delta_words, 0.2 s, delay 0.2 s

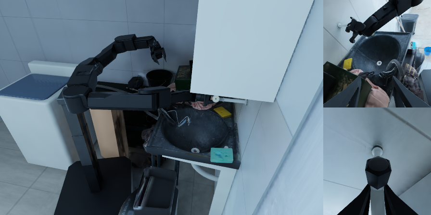R 337 583 935, 92 -9 -38, 9 -90 42, 20. L 2 501 1297, 35 42 -84, -92 31 -23, 49. Camera 826, 0 56 83, 100 0 0

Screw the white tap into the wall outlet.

R up 3 near 3 tipaway 18 tipright 4 close 20 L right 0 open 1
